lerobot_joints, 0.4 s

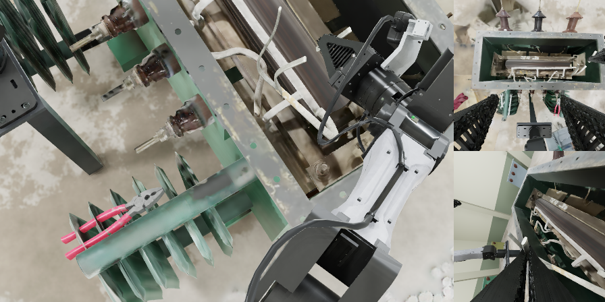R joints 21 127 88 -15 -64 14, 408 28 943, -8 93 -37, 43 -30 -85, 4. L joints 12 78 99 -84 7 10, 278 331 1156, 46 -2 -89, 0 -100 2, 94. Camera 120 -176 1862, 10 16 -98, 84 -53 0
{"right_j1.pos": 20.7, "right_j2.pos": 127.5, "right_j3.pos": 87.6, "right_j4.pos": -14.9, "right_j5.pos": -63.8, "right_j6.pos": 14.1, "right_grip.pos": 4, "left_j1.pos": 12.1, "left_j2.pos": 77.8, "left_j3.pos": 99.1, "left_j4.pos": -84.3, "left_j5.pos": 7.0, "left_j6.pos": 10.0, "left_grip.pos": 100}

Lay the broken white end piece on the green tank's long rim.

{"right_j1.pos": 23.3, "right_j2.pos": 131.4, "right_j3.pos": 111.7, "right_j4.pos": -60.9, "right_j5.pos": -48.3, "right_j6.pos": -18.4, "right_grip.pos": 0, "left_j1.pos": 12.1, "left_j2.pos": 77.8, "left_j3.pos": 99.1, "left_j4.pos": -84.3, "left_j5.pos": 7.0, "left_j6.pos": 10.0, "left_grip.pos": 100}
